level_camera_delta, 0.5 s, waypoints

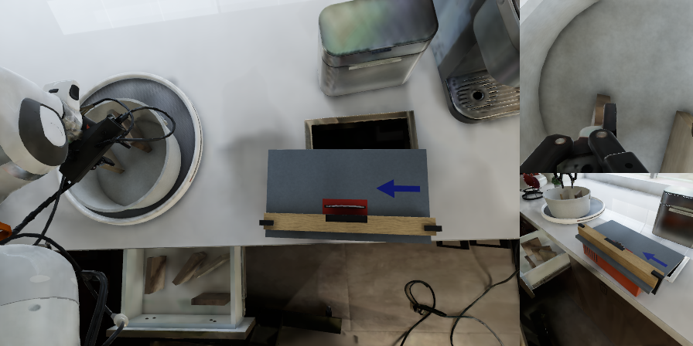R -457 700 192, 5 100 -6, -68 -1 -73, 53. Camera 881, -16 97 18, 99 16 0

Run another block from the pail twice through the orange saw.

R487508563503522501499
